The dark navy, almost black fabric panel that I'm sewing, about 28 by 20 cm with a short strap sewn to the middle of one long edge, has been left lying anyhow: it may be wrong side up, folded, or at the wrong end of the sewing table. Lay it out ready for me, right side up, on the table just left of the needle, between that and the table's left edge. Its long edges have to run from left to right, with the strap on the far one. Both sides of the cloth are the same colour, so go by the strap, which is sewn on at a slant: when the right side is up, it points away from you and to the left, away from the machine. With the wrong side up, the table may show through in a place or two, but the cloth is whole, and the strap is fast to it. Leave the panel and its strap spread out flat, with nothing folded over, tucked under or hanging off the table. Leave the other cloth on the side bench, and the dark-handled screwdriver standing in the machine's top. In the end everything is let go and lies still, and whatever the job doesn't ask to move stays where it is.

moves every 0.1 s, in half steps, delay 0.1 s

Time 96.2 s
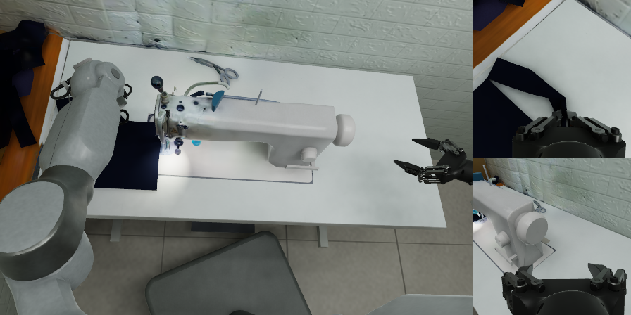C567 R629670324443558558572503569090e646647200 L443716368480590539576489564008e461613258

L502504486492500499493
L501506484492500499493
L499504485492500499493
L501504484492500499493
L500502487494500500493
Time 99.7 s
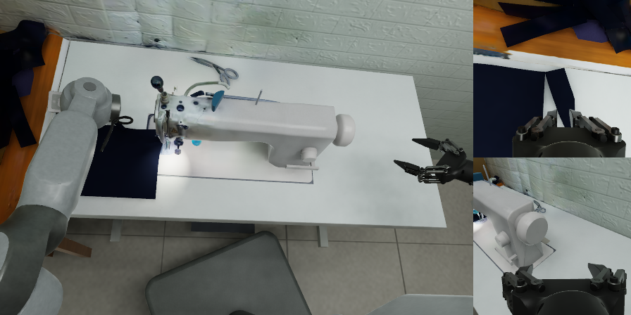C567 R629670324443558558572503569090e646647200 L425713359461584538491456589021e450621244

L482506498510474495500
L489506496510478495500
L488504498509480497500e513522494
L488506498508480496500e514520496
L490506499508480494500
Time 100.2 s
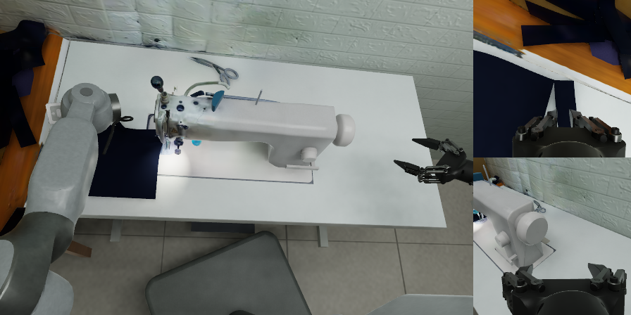C567 R629670324443558558572503569090e646647200 L421714358457583537474450583021e452624243

L488504498508484496500
L492502498503492499500
hold
hold
hold
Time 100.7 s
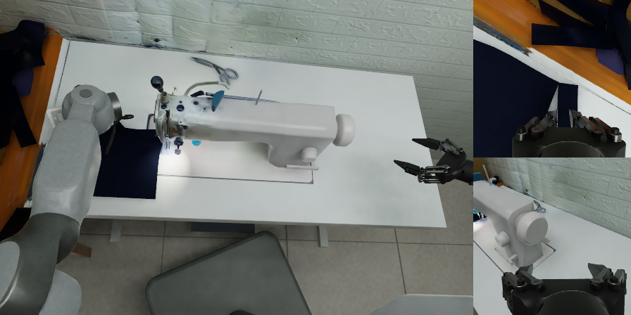C567 R629670324443558558572503569090e646647200 L420715358456582536468448579021e454626243

hold
L497504501
L497510501
L497510501
L500508500501500498492
L501506498501500498492
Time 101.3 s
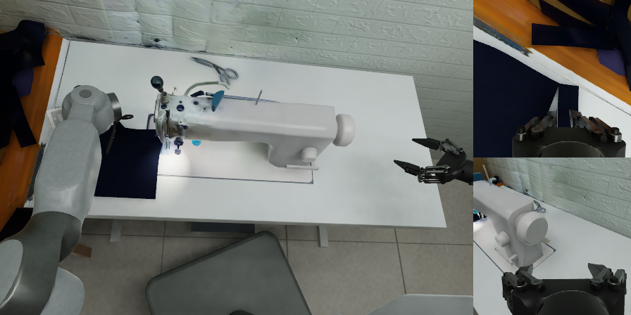C567 R629670324443558558572503569090e646647200 L419716358456582536467448579020e455626243

L503506499500500500489
L503506499500500500493
L502506501500500500488
L500504500500500500491
L500502500500502500492
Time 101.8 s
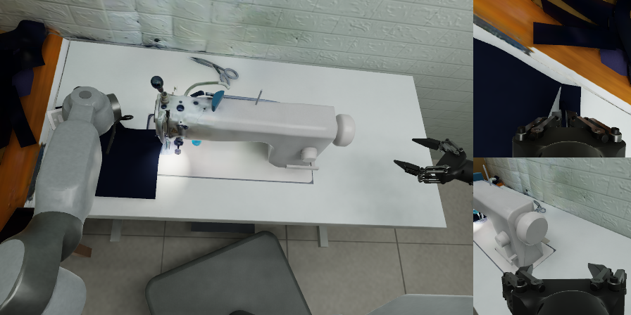C567 R629670324443558558572503569090e646647200 L420717358456582536467448579009e455626244

L502502501500502500492
L500502500500500500492
hold
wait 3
L501482503497504510492
L502462507492508518492
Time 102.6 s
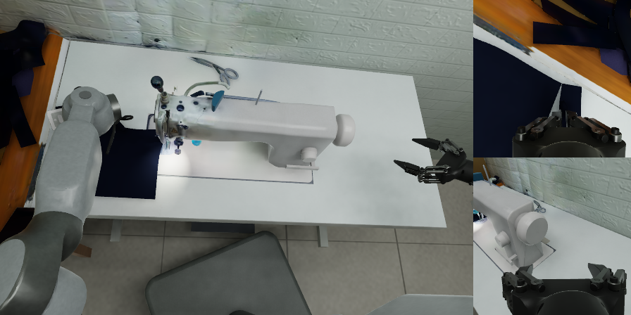C567 R629670324443558558572503569090e646647200 L419716357453581535471449581009e455625244

L503452522492518518492
L502452532493524516492
L501464530495528515492
L501470530497530516492
L497484516499516510492
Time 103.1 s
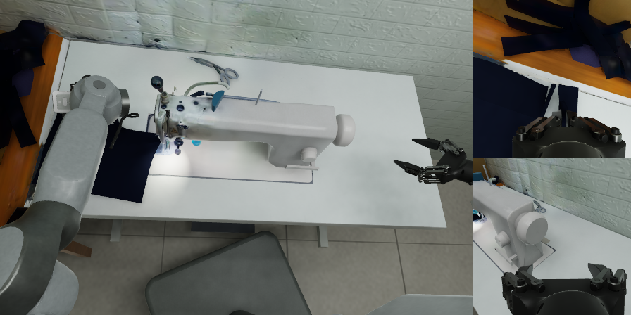C567 R629670324443558558572503569090e646647200 L420707364450576541495450587009e453622246

L498492506
L499496502
L499496502
L499496502
L499496502
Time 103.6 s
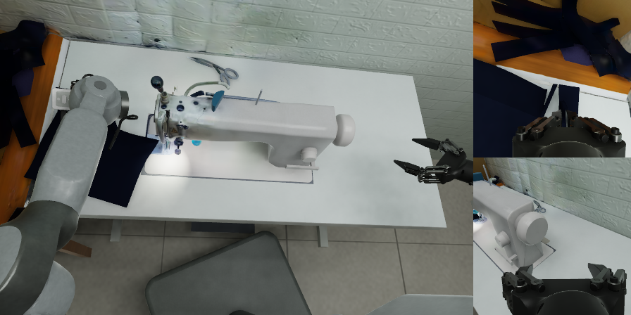C567 R629670324443558558572503569090e646647200 L420706364450576542497450587009e453621246

L499496502
hold
hold
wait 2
L497510497502490494492
L498518493504478489493
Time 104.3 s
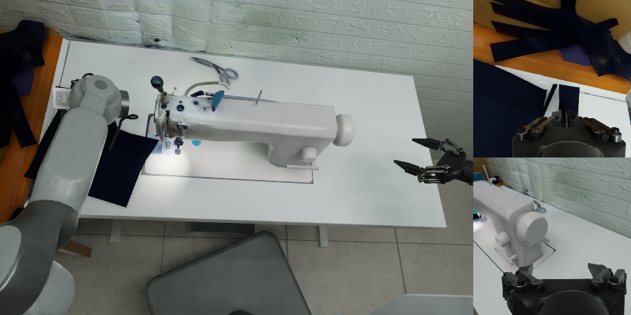C567 R629670324443558558572503569090e646647200 L419706364449576541494450586009e453621247

L499528489505474485493
L499534489505478485493
L495522490501486490493
L497520491501490492493
L497520495503492490493
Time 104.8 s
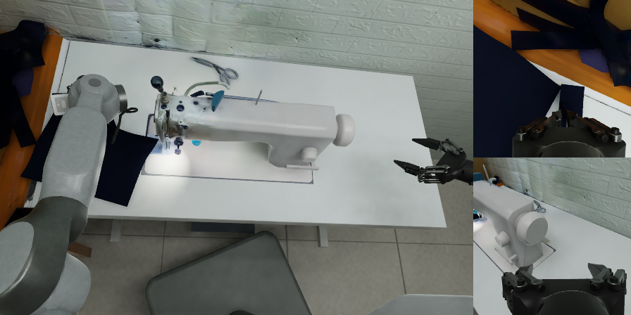C567 R629670324443558558572503569090e646647200 L418711362451580535475448582008e457623248

L496520492505492491493
L496518492502494494493
L496516494502496494493
L497514495502498494493
L496516494502498494493
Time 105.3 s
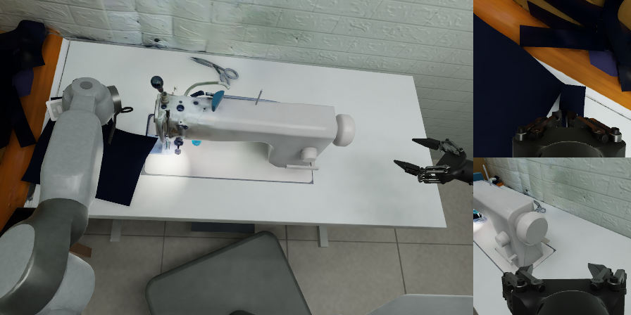C567 R629670324443558558572503569090e646647200 L417715362454581536469448579008e458624248

L496516494502498494493
L497510495
L501506496
L501504498
L501504498
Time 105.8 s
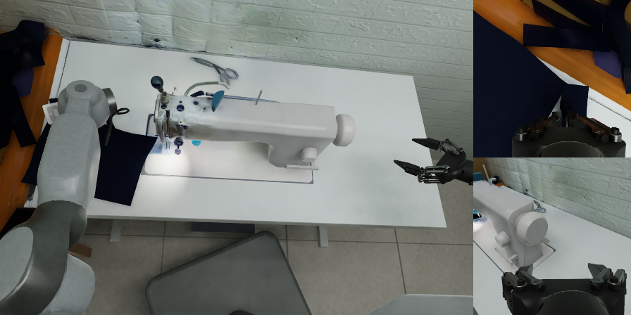C567 R629670324443558558572503569090e646647200 L417717361456582536467448579009e457625247

L503504499
L503504499
L501504498
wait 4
L500500500500500500514
L500498500500500500507
L501482498500500500506
L501466496
L504454480497512495506
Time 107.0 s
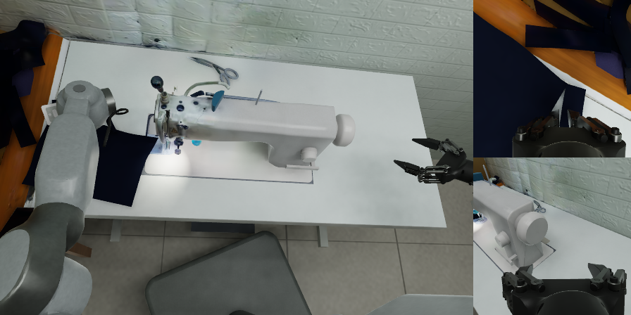C567 R629670324443558558572503569090e646647200 L417714359457583536467449580017e452624242

L509448467494526492506
L506458449494526492510
L519472443496524492508e448502420
L525482437496524492505e457508419
L517488459498514493500
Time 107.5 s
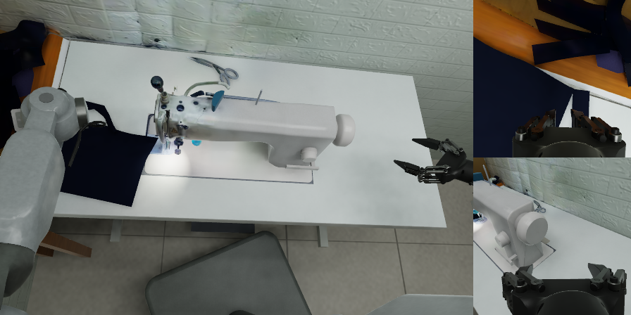C567 R629670324443558558572503569090e646647200 L418707345470587538480455587027e441622228

L514488463497514495500
L522494446496520492500
L511496428496520492500
L509496453497512495500e487506449
L516498457497514495500e493510456
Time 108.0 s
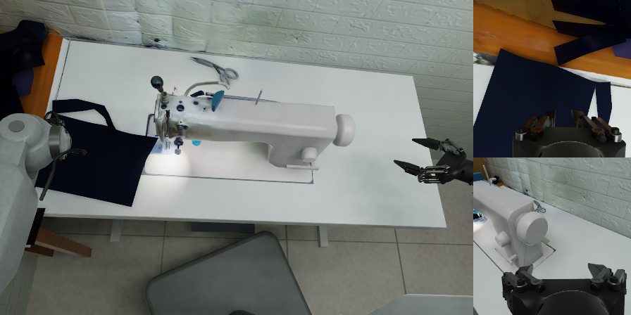C567 R629670324443558558572503569090e646647200 L420706332480590539489459591027e434621213

L522504444496520492500
L512506426494520494500
L509502453497512495500
L512508458497514495500e498506461
L516514452496518494500e500508460
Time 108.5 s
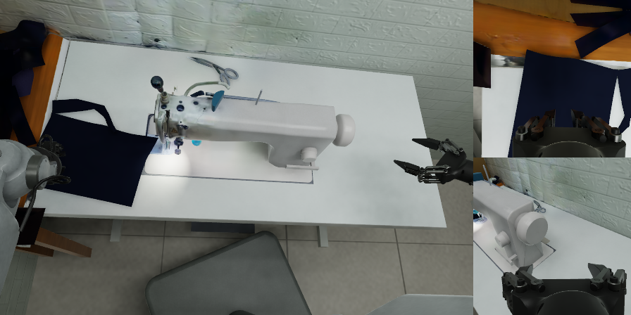C567 R629670324443558558572503569090e646647200 L425707319492592538502462592027e431620202

L507518447496514494500
L507512460497512495500
L506506477499508497500
L505508485499506497500
L507512485499508497500e508512490
